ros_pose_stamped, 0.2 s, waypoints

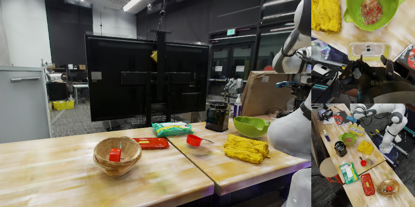R 162 -433 145, 1 0 -100, 30 -95 0, 71. Camera -55 590 352, 80 -57 -19, -58 -82 1
pose: {position: {x: 0.1625, y: -0.4333, z: 0.1449}, orientation: {x: -0.989, y: -0.151, z: -0.003, w: 0.001}}
gripper: {position: 0.0707}

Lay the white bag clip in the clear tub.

finished: true
